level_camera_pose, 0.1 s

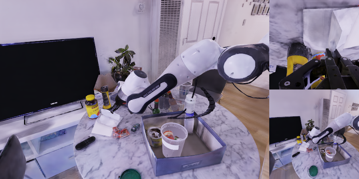R -155 505 712, -51 82 27, -44 2 -90, 8. Camera 591, -2 45 89, 100 3 0
R461626428449582527456502410008

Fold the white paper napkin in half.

R460627432444579527456500410000
